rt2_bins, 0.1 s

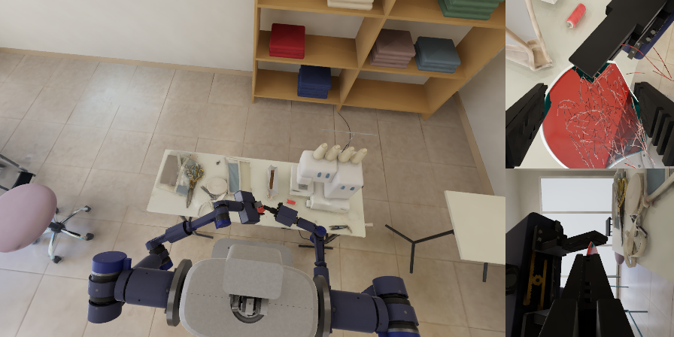R 395 -42 135, 31 95 0, 0 0 -100, 0. L 386 -15 135, 24 -61 -76, -93 -37 0, 49. Camera 19 9 1312, 44 3 -90, 11 -99 2

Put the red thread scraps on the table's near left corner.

0 128 128 128 128 128 128 155 128 128 128 128 128 128 133
